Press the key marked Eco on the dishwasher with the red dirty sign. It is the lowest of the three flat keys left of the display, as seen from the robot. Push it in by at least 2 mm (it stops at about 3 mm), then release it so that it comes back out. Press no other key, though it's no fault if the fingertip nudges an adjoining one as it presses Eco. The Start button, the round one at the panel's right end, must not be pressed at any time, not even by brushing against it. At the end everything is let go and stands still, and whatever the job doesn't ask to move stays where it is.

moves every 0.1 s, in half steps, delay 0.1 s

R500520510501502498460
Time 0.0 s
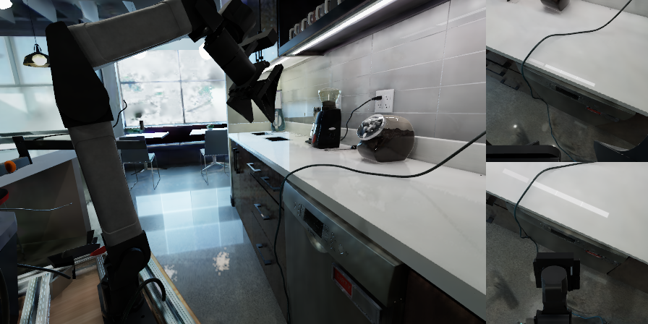C512 R509505394559568544560499420074

R501538518502506494460
R494584531501512496460
R491624538498518499463
R495656546497524500485
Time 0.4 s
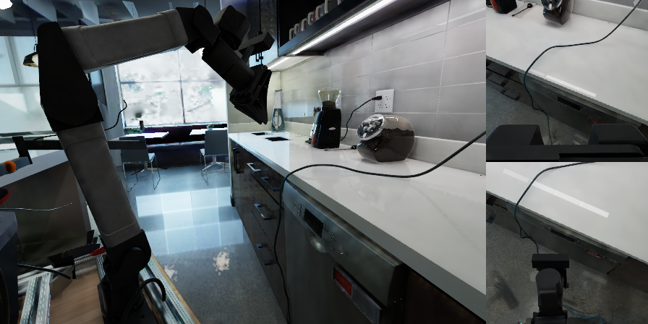C512 R511510402566558547559499419000

R498672546497530498500
R499676544496534495500
R500676540496536495500
R508678539496536492500
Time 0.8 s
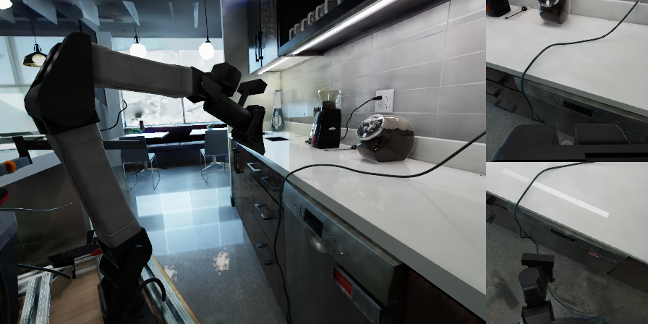C512 R511532415575549544550500414000

R512692537494536495500
R514700531491536496500
R516696529491536496500
R524688528490534493500
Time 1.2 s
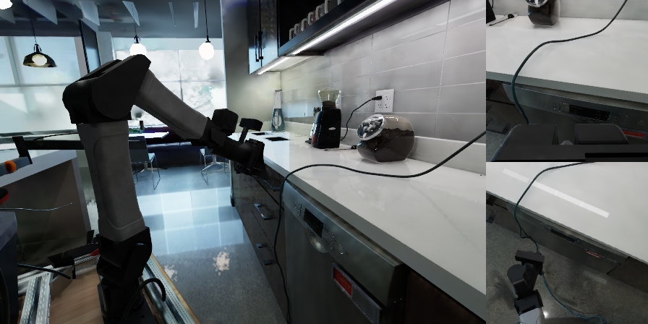C512 R516556428584540535538503407000

R530684527490534493500
R540666517490530493500
R548638519493526492500
R556588519498518493500
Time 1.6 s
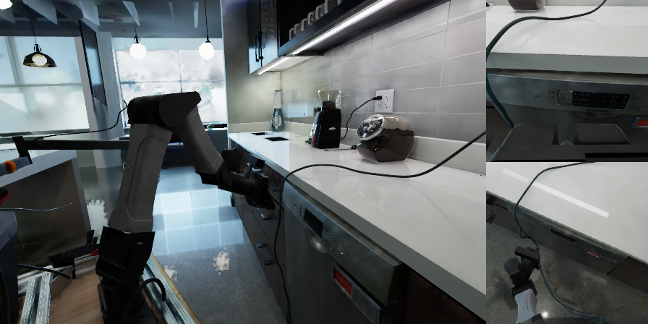C512 R522583435590536523525500403000

R558558519498512496500
R549542504496508499500
R544538495494506501500
R524536488490504503500
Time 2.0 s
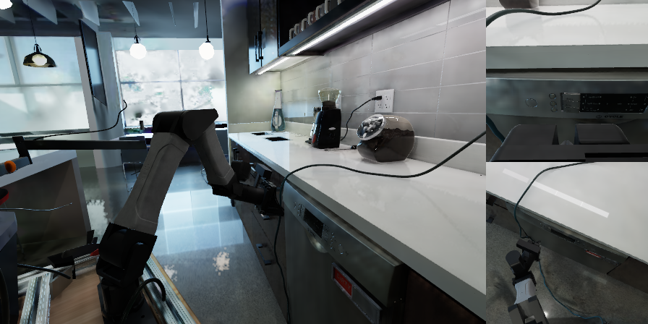C512 R530587440592533520521502402000

R510534490490502503500
R503532490490500503500
R501534488489500504500
R501536486489500504500
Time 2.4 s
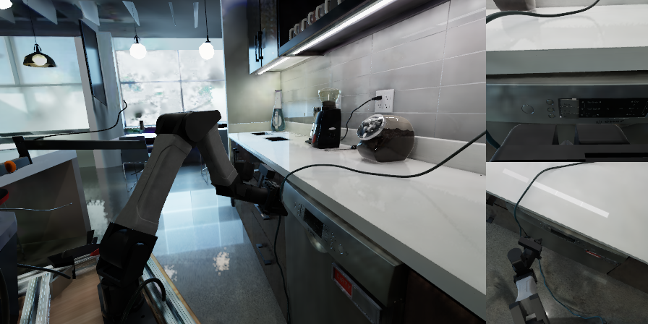C512 R531587440592533520520503402000

R501536486489500504500
R501532486490500503500
R500520490493500502500
R499508494
